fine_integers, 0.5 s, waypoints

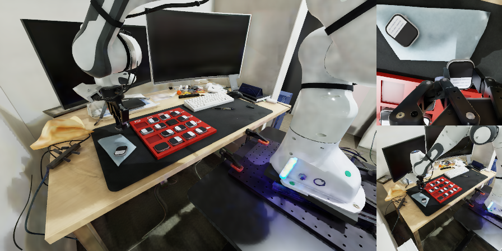R 560 309 56, 0 0 -100, 100 7 0, 41. Camera -3 475 368, 61 -60 -52, -70 -72 1
56037,30919,5634,21445,22936,-63,4056

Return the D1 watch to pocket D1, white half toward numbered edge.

56847,24284,5834,22370,22045,-60,2755
